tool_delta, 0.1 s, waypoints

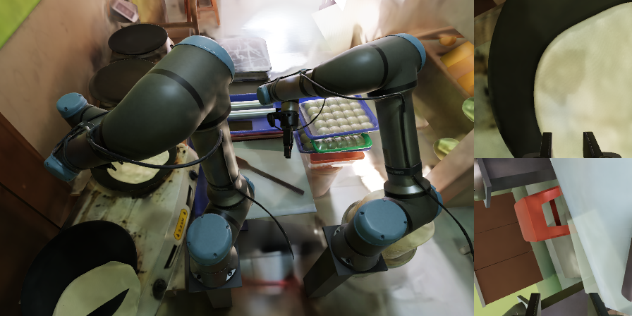R 204 857 669, -10 44 -89, 30 87 40, 40. L -448 804 582, 2 100 7, 56 -7 82, 28. Camera 1013, 0 80 61, 100 0 0

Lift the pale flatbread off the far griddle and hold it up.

R479471464526515493499 L500500500501499500501
